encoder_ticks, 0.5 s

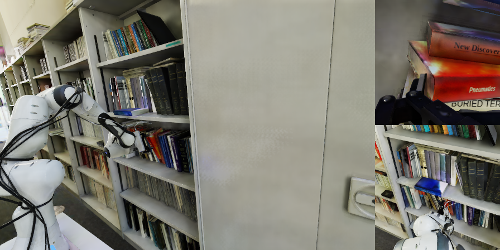R joints 38 27 -21 -115 -152 134 59, 745 175 229, 99 -2 -10, -10 -42 -90, 88. Camera -131 -813 611, 79 58 -21, 58 -81 -8
2486,2360,1806,734,317,3577,2715,88

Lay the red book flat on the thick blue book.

2516,2381,1805,582,273,3334,2738,88
